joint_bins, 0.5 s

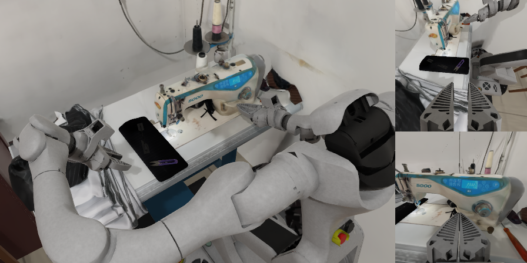R joints -106 -51 -4 -140 47 -17 -35, 509 -223 113, 93 9 -35, 10 -99 1, 0. L joints 19 88 51 -99 -33 13 -78, 473 316 183, 11 -54 -83, -99 -12 -5, 43. Camera -185 477 1000, 56 -39 -73, -58 -81 -1

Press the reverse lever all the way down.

134 137 126 140 124 137 126 0 128 128 128 128 128 128 128 93
